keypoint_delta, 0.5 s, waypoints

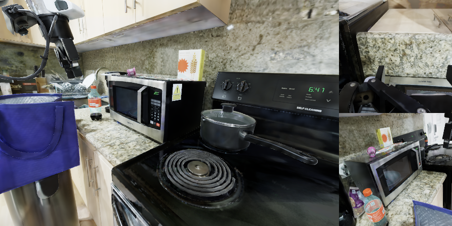R -314 28 472, 23 97 6, -72 13 68, 87. Camera 313, 1 27 96, 100 -6 0

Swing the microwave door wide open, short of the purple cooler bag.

R641572541531488575518461576
